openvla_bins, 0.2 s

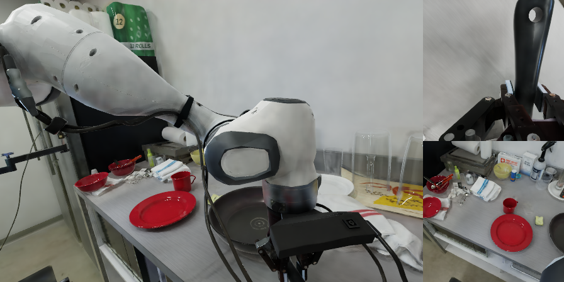R 158 265 404, 13 96 23, -99 14 -3, 25. Camera 426, -14 -97 -22

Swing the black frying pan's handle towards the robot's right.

128 126 128 126 128 128 166
